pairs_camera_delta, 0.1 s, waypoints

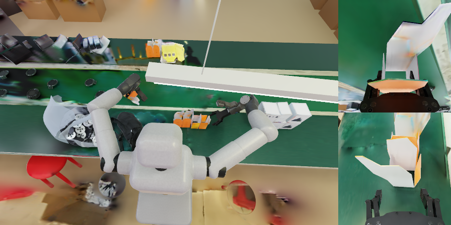R 309 51 1170, -71 45 54, -6 -81 58, 72. L -318 -150 1319, -33 21 92, -55 75 -36, 50. Camera 1140, 0 -50 -87

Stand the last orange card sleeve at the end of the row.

R: position x=-1 y=+0 z=+0 rotation rx=-0.2 ry=-0.2 rz=-0.1 grip=+1 | L: position x=+12 y=-4 z=-21 rotation rx=-0.4 ry=+2.2 rz=-3.1 grip=-5
